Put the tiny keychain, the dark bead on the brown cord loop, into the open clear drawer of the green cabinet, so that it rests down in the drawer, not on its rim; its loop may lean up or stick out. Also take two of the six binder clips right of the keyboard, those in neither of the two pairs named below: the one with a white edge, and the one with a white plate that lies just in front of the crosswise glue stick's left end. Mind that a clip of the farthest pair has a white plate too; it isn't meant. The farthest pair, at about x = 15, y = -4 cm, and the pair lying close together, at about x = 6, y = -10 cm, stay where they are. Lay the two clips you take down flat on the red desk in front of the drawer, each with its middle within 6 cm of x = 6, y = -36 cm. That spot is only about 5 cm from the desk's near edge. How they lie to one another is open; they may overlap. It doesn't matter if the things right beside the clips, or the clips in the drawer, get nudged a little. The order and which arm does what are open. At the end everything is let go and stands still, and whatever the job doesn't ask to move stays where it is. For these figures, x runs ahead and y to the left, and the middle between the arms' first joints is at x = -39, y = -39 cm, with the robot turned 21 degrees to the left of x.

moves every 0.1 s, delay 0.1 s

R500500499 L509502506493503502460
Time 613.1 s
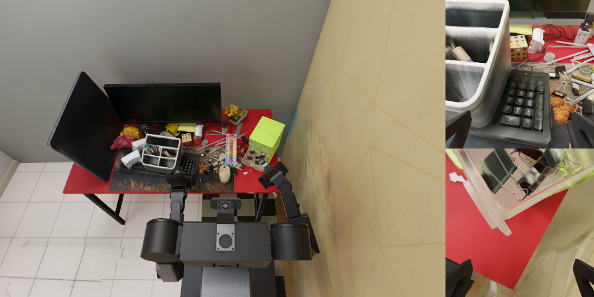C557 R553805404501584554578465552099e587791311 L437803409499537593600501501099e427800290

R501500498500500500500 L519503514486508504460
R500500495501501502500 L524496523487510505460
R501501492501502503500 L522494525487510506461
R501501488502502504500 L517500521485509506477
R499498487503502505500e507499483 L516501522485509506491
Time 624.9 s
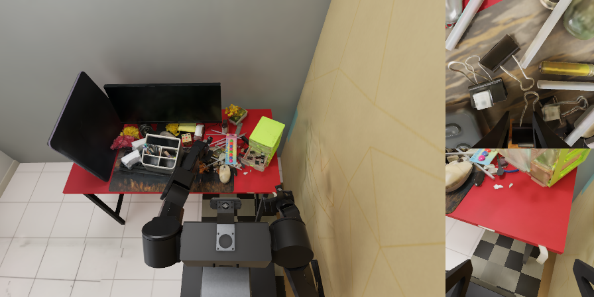C557 R552805375474562574594500533100e583788264 L463830440505599512591500459022e428770363

L499494505
L499494505
L499495504
L499495504
L499496503
L499497502
L499498502
L499498502
L498498501
L498498501
L499498502
hold
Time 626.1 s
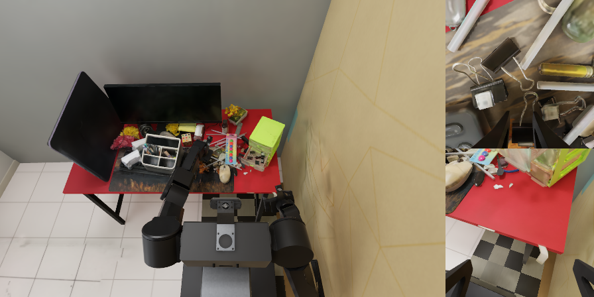C557 R552805375474562574594500533100e583788264 L463829441506599512591499459022e428770363

hold
L499502499
L499502499
L500502499
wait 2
L499501499
L499502498499500500515
L500503498499500500515
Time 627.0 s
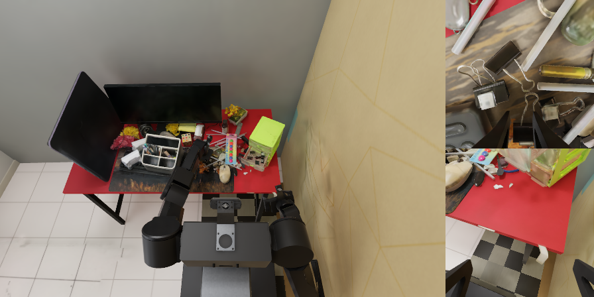C557 R552805375474562574594500533100e583788264 L463829441506599513591500459025e428770363

L500503498500500500509
L499503498
L500504498
L501505498
L501506497
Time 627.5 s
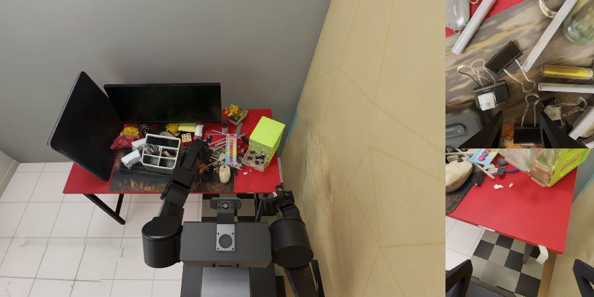C557 R552805375474562574594500533100e583788264 L463829441506599513591500460036e428770363

L500507496
L499508496
L499508496
L499507496
L500505496
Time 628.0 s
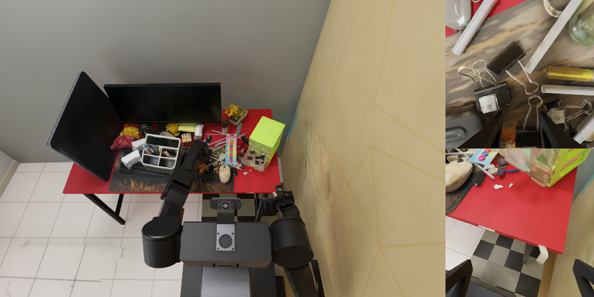C557 R552805375474562574594500533100e583788264 L462830442506599514592500460036e428770363

L500504497
L501504497
L501504497
L501503497
L501503497
L501502498
hold
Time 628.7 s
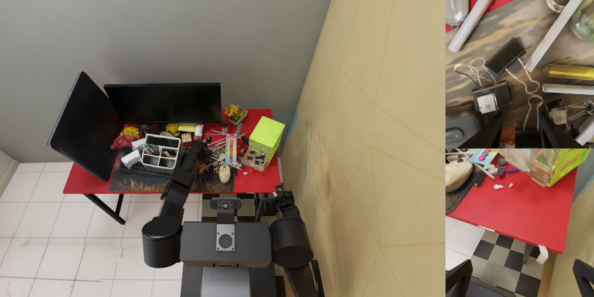C557 R552805375474562574594500533100e583788264 L462831441506599513592500460036e428770363

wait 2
L501501499499500500470
L501501499499500500470
L501501500500500499482
L501501499500500499495
L500501499499500500495
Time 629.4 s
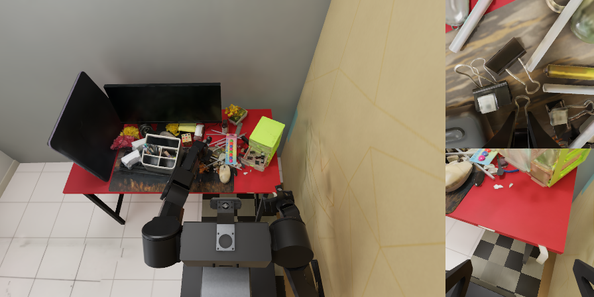C557 R552805375474562574594500533100e583788264 L462831441506599513592500460012e428770363

L500501499499500500495
L499496500
L498491501
L497482502
L498475504
L502463505504500499490
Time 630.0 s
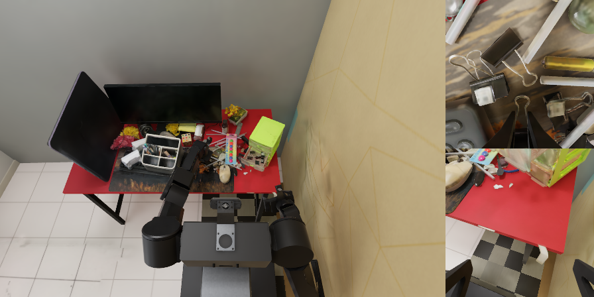C557 R552805375474562574594500533100e583788264 L462829439505599510591500459012e428771363

L501456505504500499490
L498468506504500499490
L493483507504499499490
L491492505
L490493505e491495502
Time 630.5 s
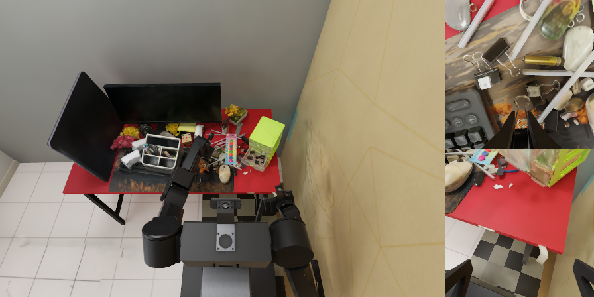C557 R552805375474562574594500533100e583788264 L465819439506599511591499458012e427771362

L492493505
L489492505
L495493504
L500494504
L500496503
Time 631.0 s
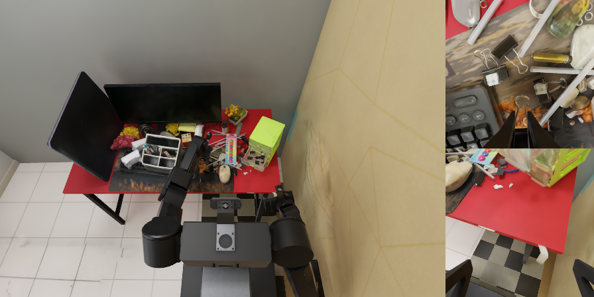C557 R552805375474562574594500533100e583788264 L463819439507599512592499460012e425771362

L499497502
L499498502
hold
hold
hold
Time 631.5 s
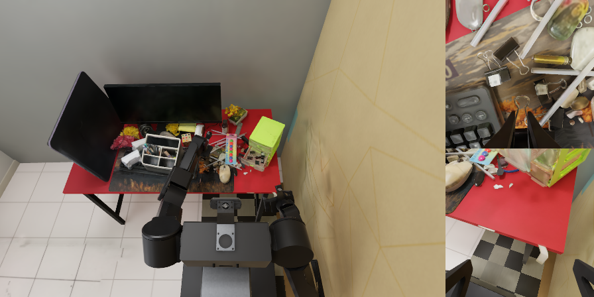C557 R552805375474562574594500533100e583788264 L463818440506599512592499460012e425770362

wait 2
L511498489501507501490
L522496480502514501490
L524497480502513500490
L524502476501513501490
L526499475501515501490e494504494
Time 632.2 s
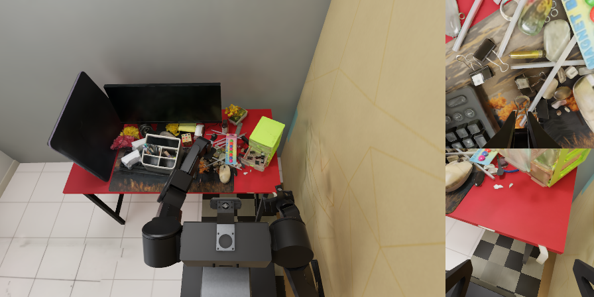C557 R552805375474562574594500533100e583788264 L469815435507599514585502447012e425772360

L524499479501512500490e493500497
L520499479502513503490
L523498476502515502490
L522498479502513500490
L526502477501512500490e497498501
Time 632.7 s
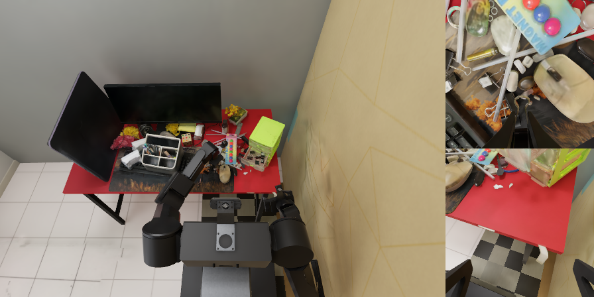C557 R552805375474562574594500533099e583788264 L479813426508598516570506429012e423773359

L529502475501514500490e497494504
L524500479503514503490
L527494484503513501490
L532495483503514500490
L535496481502514500490e509491511
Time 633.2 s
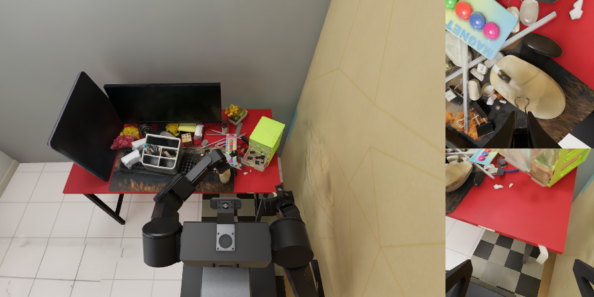C557 R552805375474562574594500533099e583788264 L489814416509598515554508416012e423772360

L541497479502514499490e513489514
L541496481503515501490
L542498480502514500490
L534497486502509499490
L533498486502509500490e517489513
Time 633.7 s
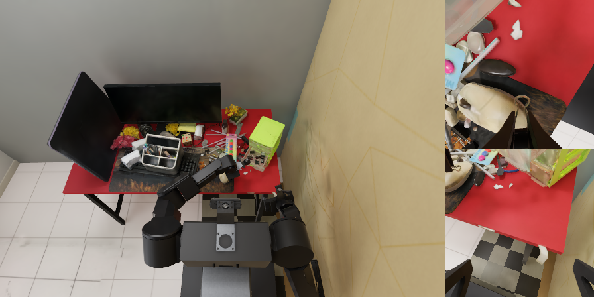C557 R552805375474562574594500533099e583788264 L504815407511598515535510407012e428769364

L535500485502511500490e519485516
L540500483502514501490
L532499486501509500490
L533501487501508500490
L534504487502509500490e527489510
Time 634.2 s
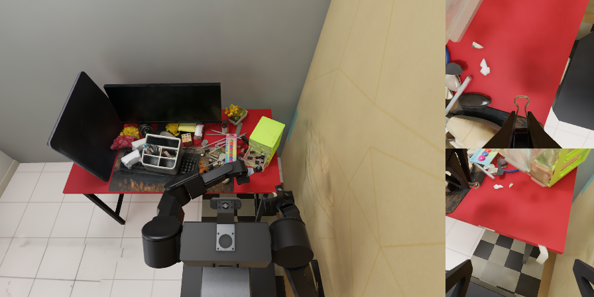C557 R552805375474562574594500533099e583788264 L517815401513598515520512403012e436765369

L542504484502512501490e534486512
L531500488501510501490
L531505489501508500490
L530510490501508501490
L534511488501509501490e534491504
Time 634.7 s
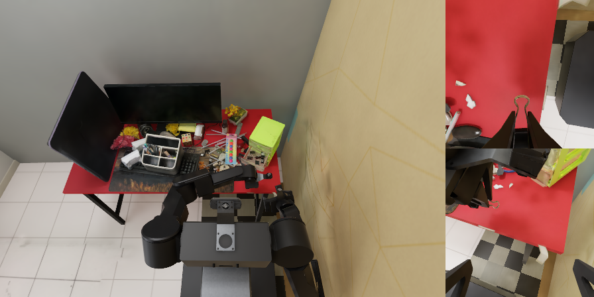C557 R552805375474562574594500533099e583788264 L530818396514598515505514401012e446762372

L527504492501507500490e526489505
L513507501502504501490
L507513504
L507515502500502501490
L508512499
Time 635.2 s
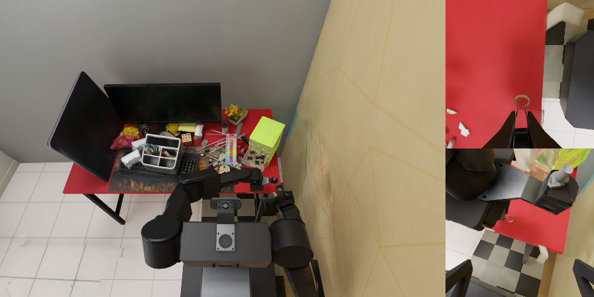C557 R552805375474562574594500533099e583788264 L536824395515598515498516401012e453759373

L508509500
L506507500
L507504498
L508504497
L508505497
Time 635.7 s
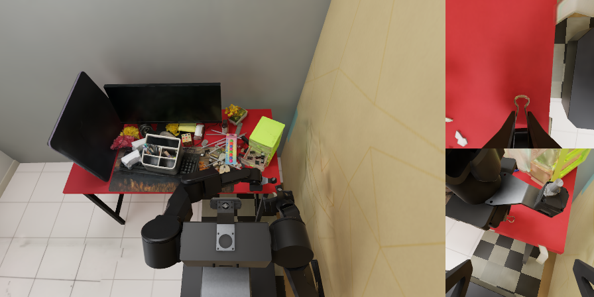C557 R552805375474562574594500533099e583788264 L535828397515598515497516401012e455759373

L507505497
L507503497
L509502496
L509501496
L509501495500501500531
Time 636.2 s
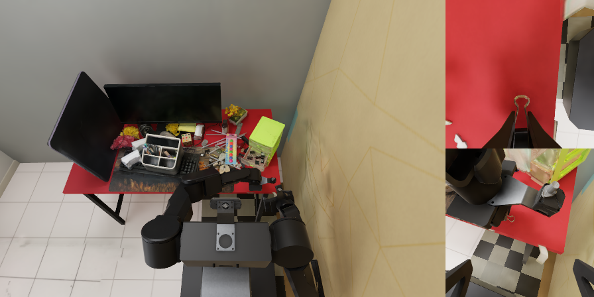C557 R552805375474562574594500533099e583788264 L535829398514598515497516401012e455759373

L509500495500501499531
L510499495500502499525
L509499494500502499506
L509499495
L508500495
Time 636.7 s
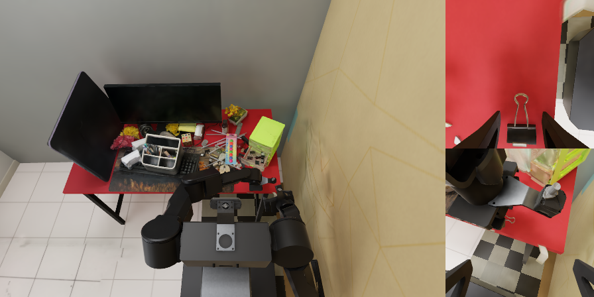C557 R552805375474562574594500533099e583788264 L536829398515598515496516401041e456759373

L505501496
L501502498
hold
hold
hold
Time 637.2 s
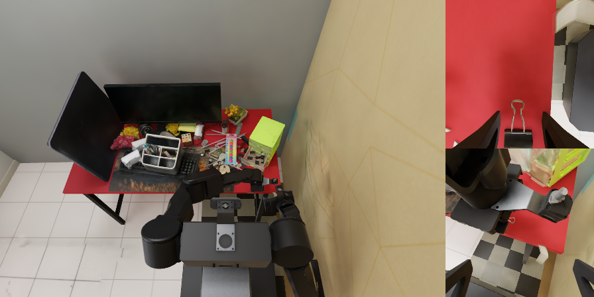C557 R552805375474562574594500533099e583788264 L537829397515598515496516401041e457759372

hold
L500494502
L500488504
L500474502
L500461500
L483456510501501496500
L458464521500500495500
L435480531499498497500
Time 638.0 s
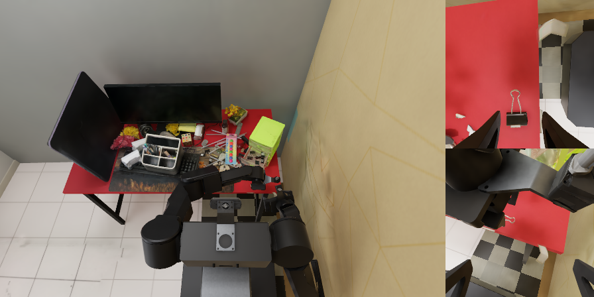C557 R552805375474562574594500533099e583788264 L536818395518598513493515401041e452756374

L434488532499499497500
L442489530499500496500
L444488531499500496500
L442489535498499496500
L440492539498498497500
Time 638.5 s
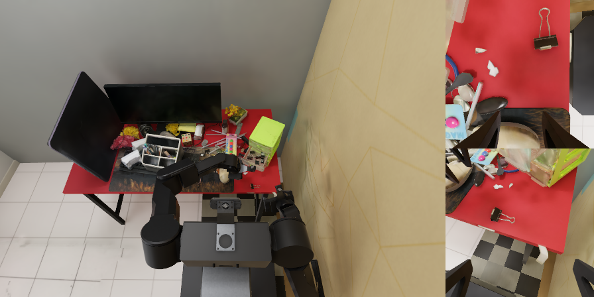C557 R552805375474562574594500533099e583788264 L509814407524597508490511401041e428750376

L439495543499497498500
L439495544499497498500
L439495546499497498500
L438496549498496498500
L441500547498495498500e502481507
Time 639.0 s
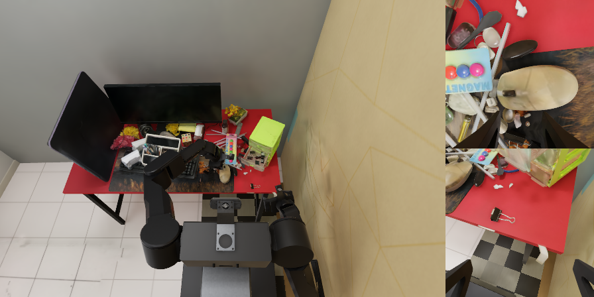C557 R552805375474562574594500533099e583788264 L486814423533595501487506401041e418741377

L443505545499494499500e513480510
L465510530498495498500
L483512520
L497513509
L498512505
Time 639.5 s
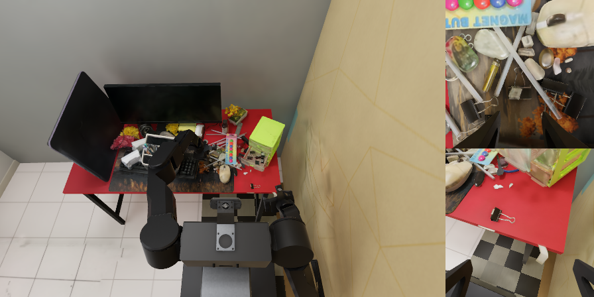C557 R552805375474562574594500533099e583788264 L467819437536593501491504401041e424735381

L496508504
L497506503
L500504502
L501503501
L501502500
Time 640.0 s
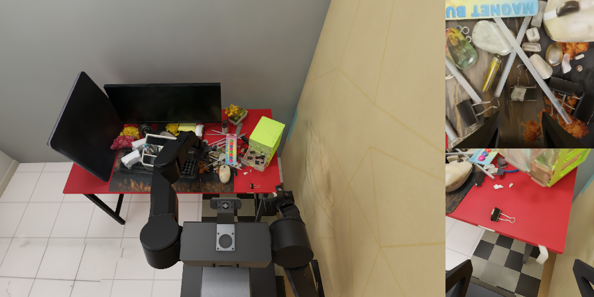C557 R552805375474562574594500533099e583788264 L466823439535594501492504400041e429735382

hold
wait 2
L501505499
L503509498
L503513497
L503513497
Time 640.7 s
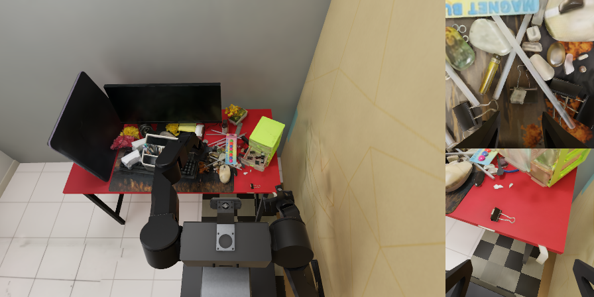C557 R552805375474562574594500533099e583788264 L466825438535594502491505400041e432736382

L501512499
L500512500
L501509500
L504506499
L504503499
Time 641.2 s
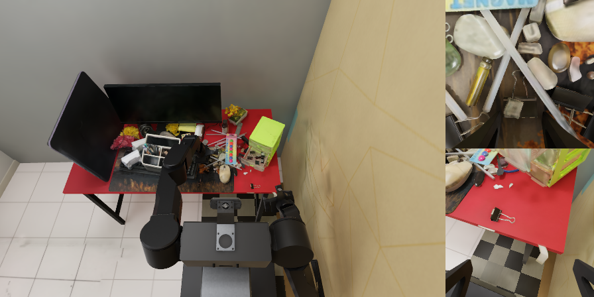C557 R552805375474562574594500533099e583788264 L467830438535594501491504400041e438738382

L507503499
L507503499
L507503498
L506503498
L506503498
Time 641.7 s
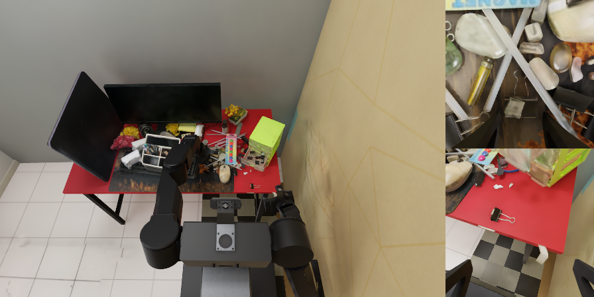C557 R552805375474562574594500533099e583788264 L467830438534594501492504400042e439738383

L505503498
L505503498
L505503498
L506503498
L505503498
L505503498
L505503498
L505503498
L505503498
L505502498500500498494
L505502498500500498494
L503502499500501499481
L502502499501501499484
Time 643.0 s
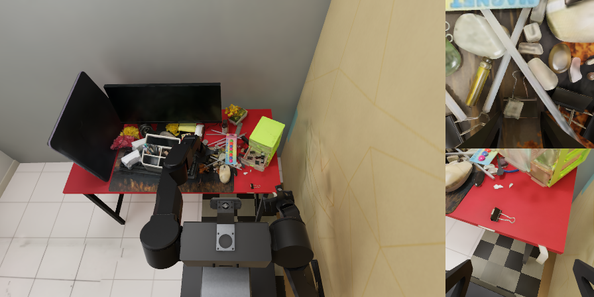C557 R552805375474562574594500533099e583788264 L468830438535594501492504400034e439738383

L501502498500500501492e497502499
L500502498500500500492
L500502497499500499492
L494498501
L489494505
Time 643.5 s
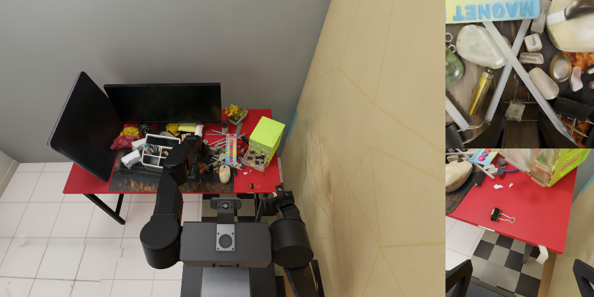C557 R552805375474562574594500533099e583788264 L470830438536593501491505401031e439738383

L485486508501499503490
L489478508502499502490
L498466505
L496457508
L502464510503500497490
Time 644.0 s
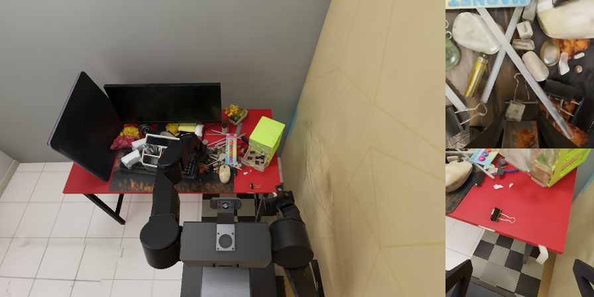C557 R552805375474562574594500533099e583788264 L465826437532595499491502400030e433737382

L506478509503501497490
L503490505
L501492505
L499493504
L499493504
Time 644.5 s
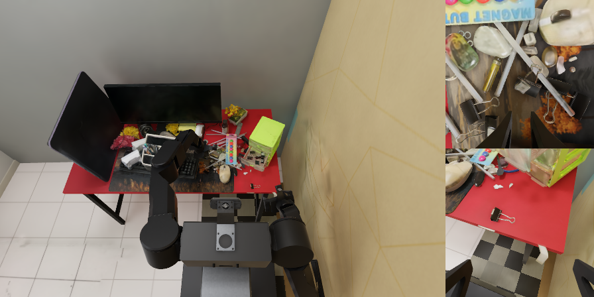C557 R552805375474562574594500533099e583788264 L466820438534594500491504400018e427734382

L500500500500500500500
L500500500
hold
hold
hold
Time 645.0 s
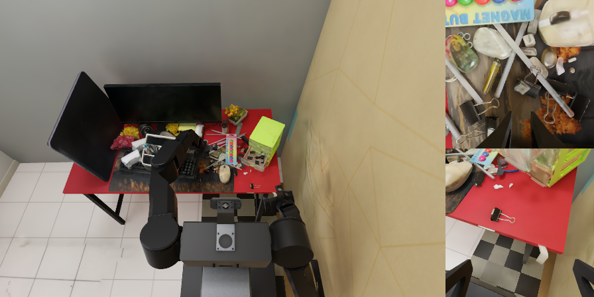C557 R552805375474562574594500533099e583788264 L467820438534594500490504401018e427734382

hold
L508501496500506497513
L515501493500512493513
L514504491501515496508
L523502492501515496500
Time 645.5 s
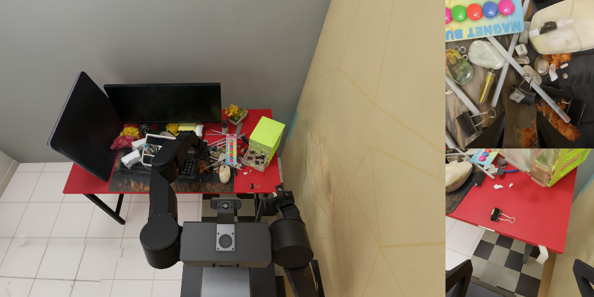C557 R552805375474562574594500533099e583788264 L469820436542591496482504402030e429734382

L523504493501512497500
L520507495501509498500
L511509497501505500500
L504511498
L503509498
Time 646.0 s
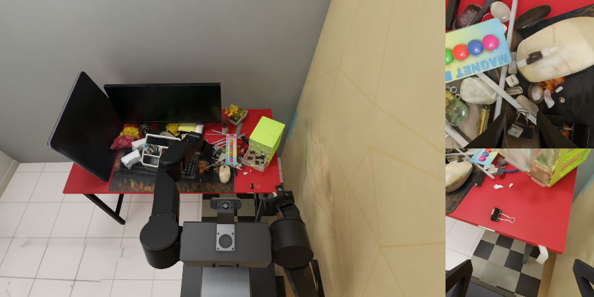C557 R552805375474562574594500533099e583788264 L477822434547588491468508405030e436734384

L504511496
L505510495
L505509495
L503506496
L502505497
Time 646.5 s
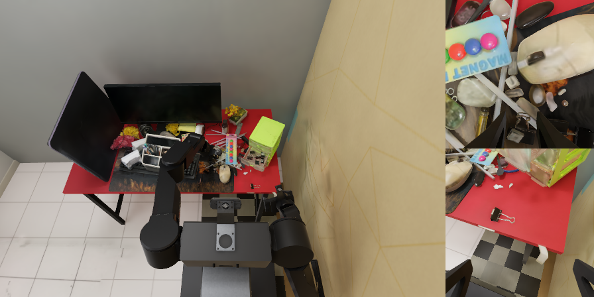C557 R552805375474562574594500533099e583788264 L478824433547588492469508405030e437735383

L503505497
L502505497
L503505497
L503504497
L501502499
hold
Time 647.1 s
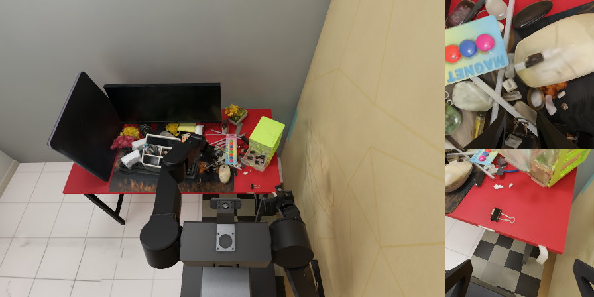C557 R552805375474562574594500533099e583788264 L479825433546588491468507406030e439735383

hold
hold
hold
hold
L500500500500500500476
L500500500500500500476
